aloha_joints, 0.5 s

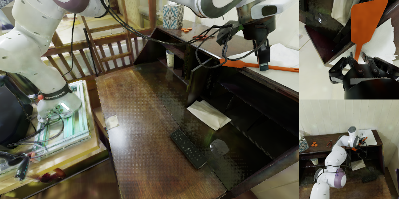R joints -18 52 -21 -56 7 135 21, 759 -468 271, 31 -38 -87, 77 64 0, 41. Camera 241 -650 523, 26 66 -71, 89 -44 -8
[-0.314, 0.900, -0.362, -0.985, 0.125, 2.356, 0.362, 0.46]

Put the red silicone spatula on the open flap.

[-0.313, 0.895, -0.358, -1.007, 0.127, 2.386, 0.356, 0.47]
